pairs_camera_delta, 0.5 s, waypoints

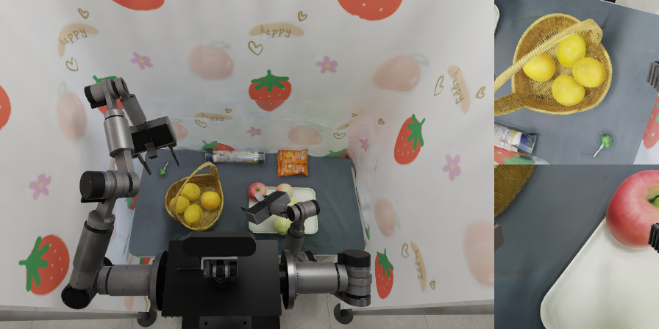R 23 160 1225, -40 1 92, 80 -48 36, 89. L -288 8 1007, 17 71 68, -95 29 -6, 92. Camera 1296, 2 -46 -89

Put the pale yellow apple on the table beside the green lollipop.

R: position x=+162 y=+8 z=+4 rotation rx=-10.4 ry=+22.0 rz=+25.5 grip=+1 | L: position x=+0 y=+0 z=+0 rotation rx=+0.0 ry=+0.0 rz=-0.1
